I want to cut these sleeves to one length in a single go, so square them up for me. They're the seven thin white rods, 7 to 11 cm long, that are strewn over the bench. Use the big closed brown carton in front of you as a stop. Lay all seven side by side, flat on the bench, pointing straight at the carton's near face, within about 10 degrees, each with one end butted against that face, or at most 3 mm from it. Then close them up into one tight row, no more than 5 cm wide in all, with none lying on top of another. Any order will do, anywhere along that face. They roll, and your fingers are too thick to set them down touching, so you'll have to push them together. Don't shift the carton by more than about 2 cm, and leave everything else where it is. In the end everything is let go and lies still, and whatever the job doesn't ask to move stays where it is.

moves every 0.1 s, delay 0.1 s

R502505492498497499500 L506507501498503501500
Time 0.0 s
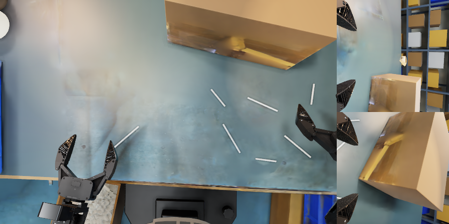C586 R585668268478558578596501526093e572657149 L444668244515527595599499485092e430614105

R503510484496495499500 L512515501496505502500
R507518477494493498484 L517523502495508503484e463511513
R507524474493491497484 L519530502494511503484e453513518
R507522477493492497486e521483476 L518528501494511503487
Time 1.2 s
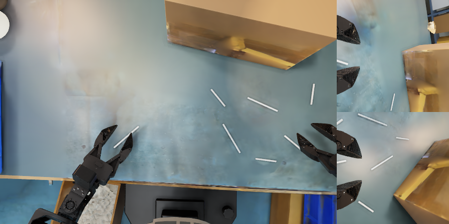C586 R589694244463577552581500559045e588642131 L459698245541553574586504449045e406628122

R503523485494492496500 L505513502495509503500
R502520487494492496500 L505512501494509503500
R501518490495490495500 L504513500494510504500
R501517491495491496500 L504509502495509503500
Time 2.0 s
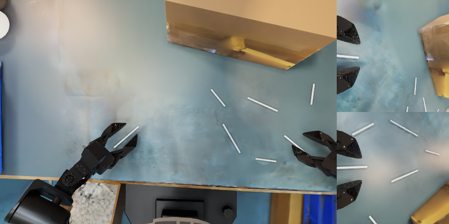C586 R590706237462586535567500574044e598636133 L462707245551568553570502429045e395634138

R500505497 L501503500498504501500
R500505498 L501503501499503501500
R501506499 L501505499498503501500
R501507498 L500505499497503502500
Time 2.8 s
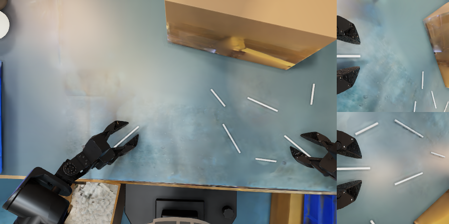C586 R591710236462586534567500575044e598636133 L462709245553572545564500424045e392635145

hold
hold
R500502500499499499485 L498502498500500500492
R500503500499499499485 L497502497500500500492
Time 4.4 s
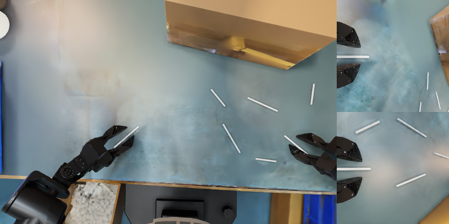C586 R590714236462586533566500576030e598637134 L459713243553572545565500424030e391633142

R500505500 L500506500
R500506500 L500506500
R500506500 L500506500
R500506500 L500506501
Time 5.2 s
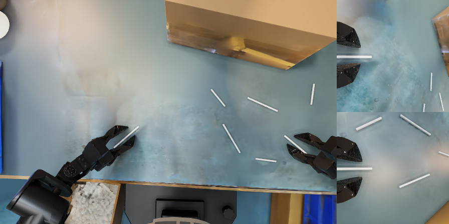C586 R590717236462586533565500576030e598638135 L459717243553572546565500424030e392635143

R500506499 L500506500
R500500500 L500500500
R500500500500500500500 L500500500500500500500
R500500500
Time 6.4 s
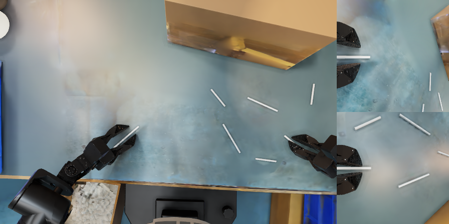C586 R590717237462586533565500576004e598638135 L460717244553571546565501424030e392635143

hold
R495493503500503500500
R490486506500506500500
R479483515502508501496
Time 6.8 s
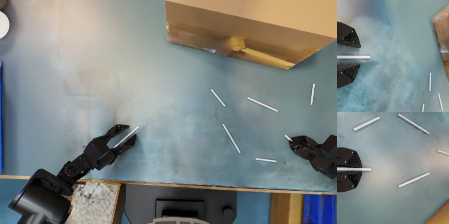C586 R589715237463587534569501572004e596639135 L460717244553571546565501424030e392635143

R472485521502510501496
R472487521502509502496
R471489522503508502496
R470492523503509502496
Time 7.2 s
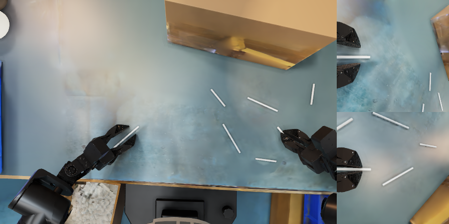C586 R580711245468586541579500561004e591645138 L460717244553571546565501424030e392635143

R467491523503509502496
R468492524503509502496
R466493525504509502496
R467494524504509502496
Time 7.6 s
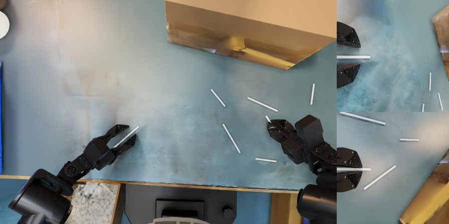C586 R568710254473584548587500549004e582652144 L460717244553571546565501424030e392635143

R467494523503509502496
R468495524503510502496
R467494524503509502496
R467496523502509502496e470512522
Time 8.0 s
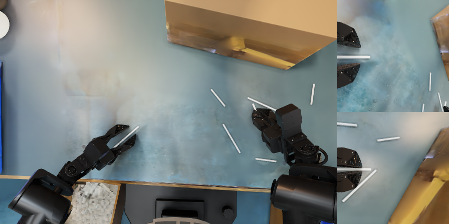C586 R557708263479581554593500536004e570658151 L460717244553571546565501424030e392635143

R467497524502510501496
R467498523502510502496
R467498523501509502496
R469500522500510501496e485504527
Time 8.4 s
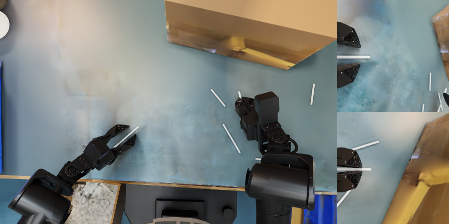C586 R545708272488580558598500521004e558661160 L460717244553571546565501424030e392635143

R469498524500509500496
R472499524500510500496
R473499526500511500496
R474501525499512500496
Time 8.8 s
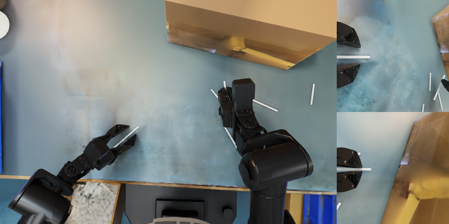C586 R533708281495580560600500508004e555662171 L460717244553571546565501424030e392635143

R472502525498512500496e502499538
R470503525497510501496e501497539
R473504523497509500496
R473503524497510500496
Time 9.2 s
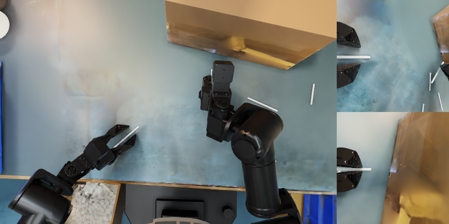C586 R524709291506582557600500490004e555661185 L460717244553571546565501424030e392635143

R470504522497510500496
R478503518498508500497
R482503515498506500496
R485504514497505500497
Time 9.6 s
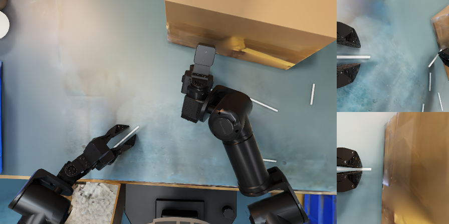C586 R514711298512584552597501477004e553658197 L460717244553571546565501424030e392635143

R487503513498504500496
R490502511
R492503508499500500496
R494503507e506492517
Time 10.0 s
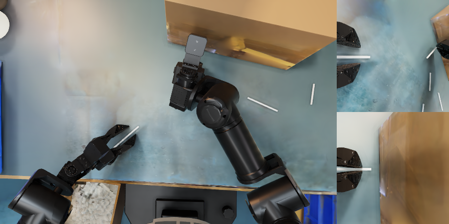C586 R510713302514586550596500473004e553655205 L460717244553571546565501424030e392635143

R495502507499499500496e508492517
R499501505
R499501504
R499502504
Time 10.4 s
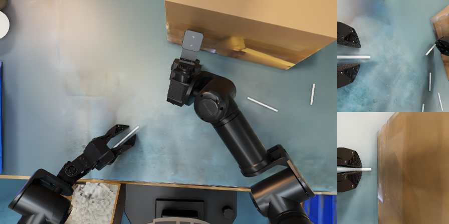C586 R509713304513586549597500474004e555652210 L460717244553571546565501424030e392635143

R499503504499500500496e509493513
R498502505e511491515
R502501506
R500501502
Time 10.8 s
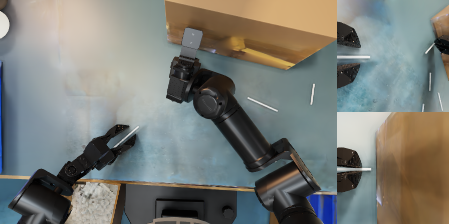C586 R508715306513587548597500474004e557651213 L460717244553571546565501424030e392635143

hold
hold
hold
R501504503 L500500500499499500485
R502508505 L501500499498499501485
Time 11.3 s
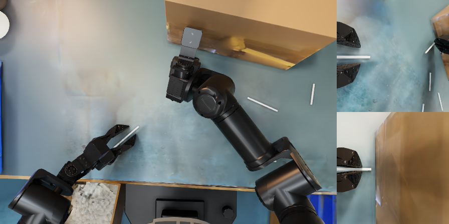C586 R508715306513587548597500474004e557650214 L460717243554571546565500424027e392635143

R503506505500499500508 L500500500499499501473
R502503505e508494509 L501501500500500500480
R502501504e509492511 L501501500500500500489
R503501505
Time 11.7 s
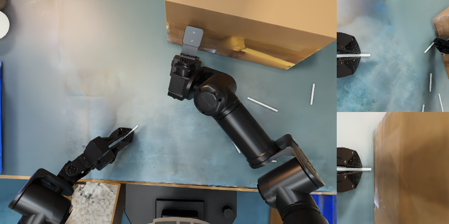C586 R509717308512587548597501475004e558649215 L460717244553572546566500424004e393636143

R502500504 L503493503500499500500
R502500503 L506485507500498500500
R501500501500500500514 L515481517501496500497
R501500501500500500506e507494508 L523478528502495500497
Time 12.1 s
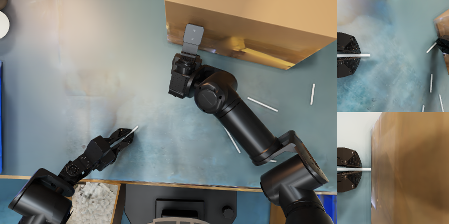C586 R509717309512587548597501475006e560647217 L460715245549574546569500427004e394638145

Re508493509 L525481525502497498497
R503497501 L526483527503497498497
R501495500 L526488529502496499497
R499493500 L528486529502497499497
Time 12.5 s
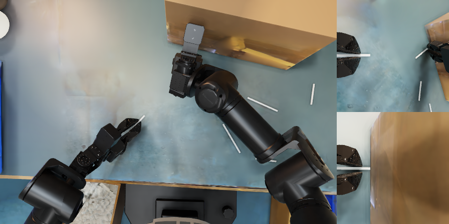C586 R509716309513587549597500475011e562646219 L469711254547573549573499432004e401647152

R504492497 L527488530502497499497
R508490494e519497502 L527490531502496499497
R510491493501500500500e521496501 L525492528502496499497
R518491492503499499507 L526492528502496499497
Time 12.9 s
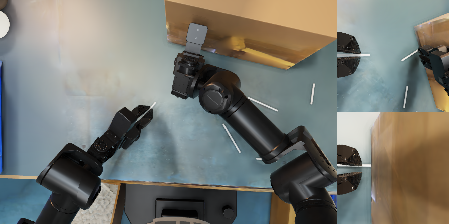C586 R512713307513586549597500475011e567646218 L479709264544573552577500436004e411655162

R526491488502499500507 L527494530501496499497
R529494487501500500505 L526493529501497499497
R529495489502500500509 L523494528502497499497
R530496488502499500508 L522495527502496499497
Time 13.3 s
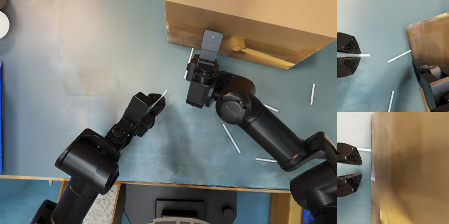C586 R522709303513584552597500476018e578646213 L487709274541573555580500440004e422660171

R532497488501499500506 L522496524501496499497
R532497488501499500510 L521495523501496499497
R533498487502499500508 L519496522501496500497
R532499487502500500506 L517497521501496500497e514501519
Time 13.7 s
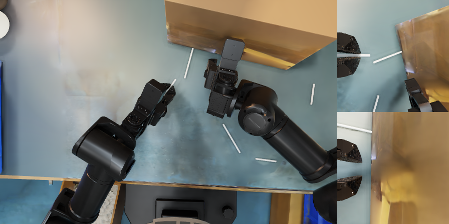C586 R536708299513582555597500477029e590645207 L495709282537573557584500446004e432662178

R532499488501500500500 L516497519502496499497e510500518
R532499489501499500500 L513497520502496500497
R533499489502499500500e525493478 L514497517501497500497
R532500488e523492477 L514496516501496499497
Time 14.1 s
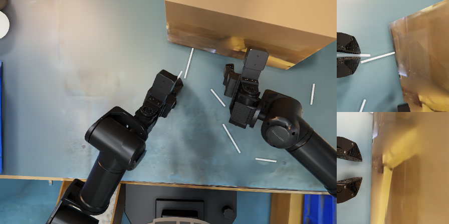C586 R550707295513580558598500479031e601641199 L500710289534573560587500450004e438662184

R533501487501500500500 L512497516501495499497
R533500489 L512497515501496499497e505498515
R532501488502500500500 L509496515502496500497e500497516
R533501488 L505498515502496501497
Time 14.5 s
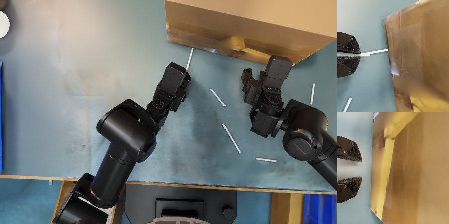C586 R563707292513578561598500479031e610636190 L504711294530573562590500456004e443662188

R533503487501499500500 L508498512501496500497
R532501489 L510497512501496499497
R534502488501500500500 L508497512501496499497e501497513
R533502489502500500500e516481481 L506498511501496500497e497497514
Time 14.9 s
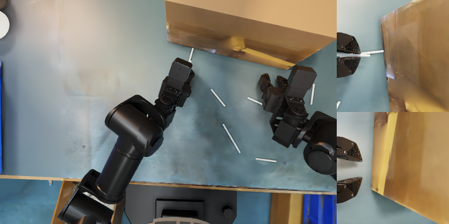C586 R576707288513577563598500480031e619628183 L508712296527573563592499462004e446661191

R533504488e515480482 L503498512502496501497
R534504487501500500500 L506498510501496500497
R533503489502500500500 L507497509501496499497
R533506488502500500500 L506497510501495499497e499497511
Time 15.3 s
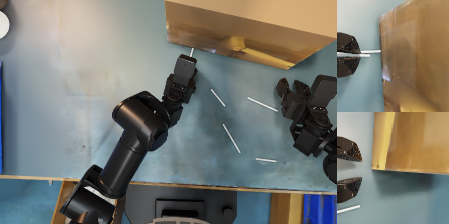C586 R589708284512574566598500482031e624620177 L510713299523573565594500466004e447660194

R533507488501500500500 L503498510501494500497e496497513
R528506490500500499500 L501498509502497501497
R523505492 L503498507501498500497
R520505493501500500500 L503498507501498500497
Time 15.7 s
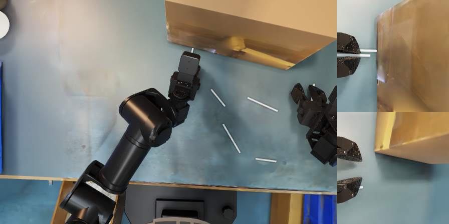C586 R600709281512573568599500483031e628613175 L511714301519573566596500472004e447659197

R519505494 L504497508501498499497e494496512
R515506494 L502497508e489496514
R512504495 L498498507
R510504496 L500498506
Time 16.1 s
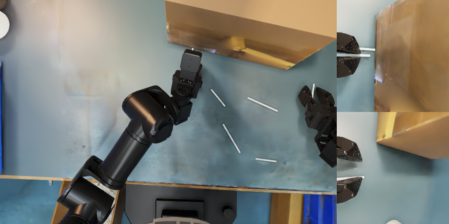C586 R605711279512572569599499484031e629610174 L512714303518573566596499474004e446658200

R509504496 L502498505
R506503497 L502496504e487495513
R505503497 L502496504e484494515
R504504497 L497498507
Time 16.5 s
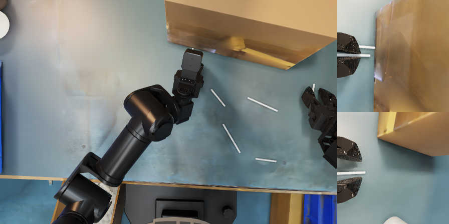C586 R607711279512572569599499484031e629609174 L513715304519573566597499474004e444658202

R505505497 L499498505
R505506497 L501497504
R504505497 L501497504e491495510
R502503498 L501497503e491495510
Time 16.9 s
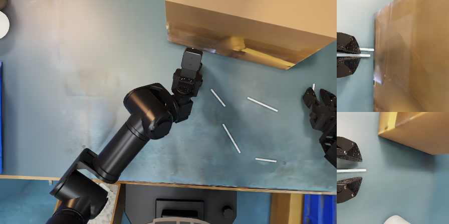C586 R609713278512572569599499484031e629609174 L513715304519573566597498474004e442657205

R501501498 L497496505
R501501498 L500496503
L500496503
L500496503
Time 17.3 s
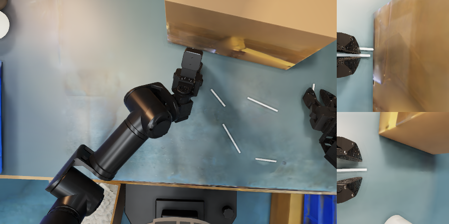C586 R609713278512572568599499483031e629609174 L513715304519573566596499474004e441656206

L500497502
L500498501
hold
hold
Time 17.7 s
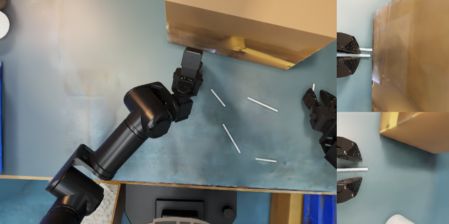C586 R609713278512572568598500483031e629610174 L512715305519572567596499474004e441656207

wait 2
R500505500500498500491 L502504500500499500497
R501509500500496500491 L503508500500498500497
R502511499500498500485 L503508500500498501508
R501509499500500500490 L503506501e498496509
R499505500500500500478 L503503502e494494512
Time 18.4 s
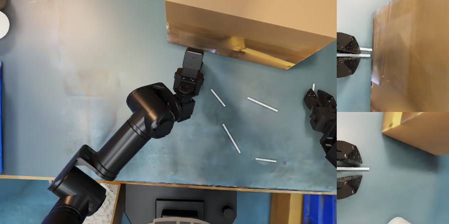C586 R609717278510572569599500486017e628611173 L514717305517572567597499476004e442655207

R500502500500499500483 L499501505
R501501500500499500490 L499501504
L500501503
R496493500 L501501502500501500514
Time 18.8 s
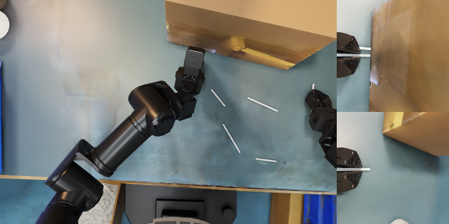C586 R609717278509572569599501486004e628611173 L513717307516572568597500476004e440654210

R490486501500501499500 L502500501500500500506e494495509
R476484505 L501497500e492494510
R467486507500501501497 L498495501
R467487509 L499495500
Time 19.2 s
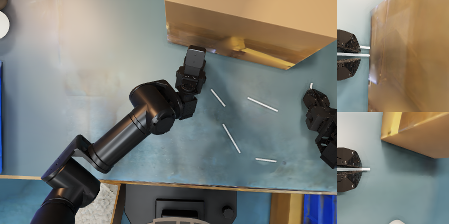C586 R602712279511572568599499484004e628612174 L514716307516572567597500477011e439653212

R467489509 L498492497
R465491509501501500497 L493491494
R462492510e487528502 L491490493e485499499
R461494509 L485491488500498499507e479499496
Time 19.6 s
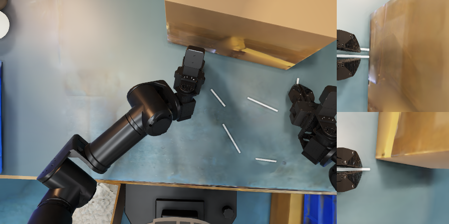C586 R589710282512572568599499483004e624620176 L512713305516572567597500477011e435652212

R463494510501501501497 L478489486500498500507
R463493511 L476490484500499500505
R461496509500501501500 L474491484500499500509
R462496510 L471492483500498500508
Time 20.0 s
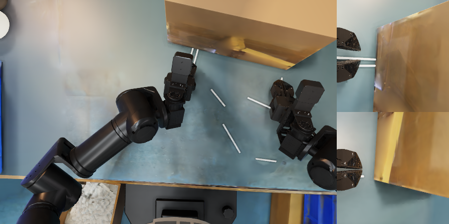C586 R576708285514572568598499481000e618630178 L503708299515572568598500479018e426653209

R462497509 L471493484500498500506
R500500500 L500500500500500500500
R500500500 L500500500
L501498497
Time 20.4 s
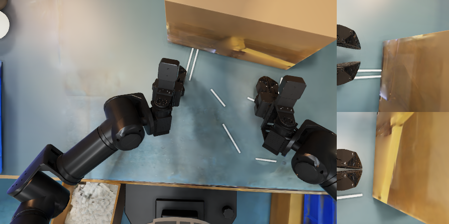C586 R571708287514572568598499481000e614635181 L499706297515572568598499480023e420653205

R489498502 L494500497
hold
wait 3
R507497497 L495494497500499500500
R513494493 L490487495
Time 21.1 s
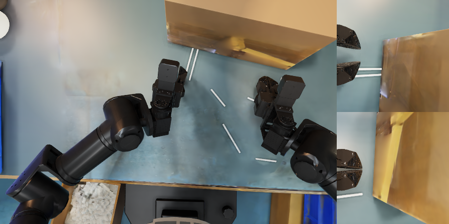C586 R568707287513572568598500482000e615635180 L496706295514572568598500480023e418652204

R516498494500501500514 L480485491500498500500
R514502496500501500511 L471488487
R511503497500501500509 L474493487500498500500
R512504498500501500513 L473495487500498500506
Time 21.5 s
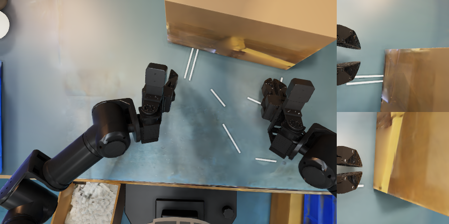C586 R574707285514572568598500481010e617631178 L487701291512572568598500482023e411651200

R511504498500501500511 L472495485500498500506
R511504498500502500509 L470497485
R509504499500501500514 L471498485500498500500
R509504499500501500512 L468499484e476490475
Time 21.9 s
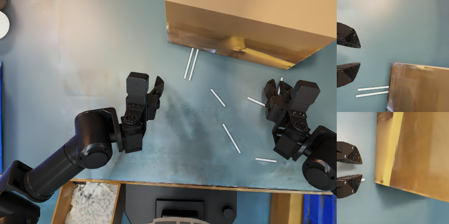C586 R577708284514572568598500480023e619630177 L476699285510572568599500485029e401648193

R510504500500501500509 L470499484e478490476
R509504500 L469500484500498500500
R509504500 L471500485500497500500
R507503500500501500500 L477501488
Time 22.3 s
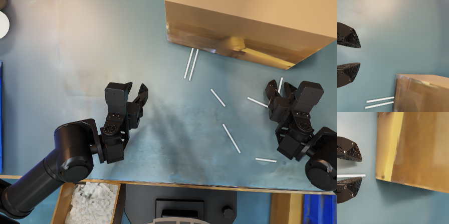C586 R580710284514572568598500479031e619629176 L463699279509572569599500488029e392643185

R506503500e498503496 L482501490
R506503500500502500500 L483500491500498500500
R505504499 L484501492
R504504499 L489501493
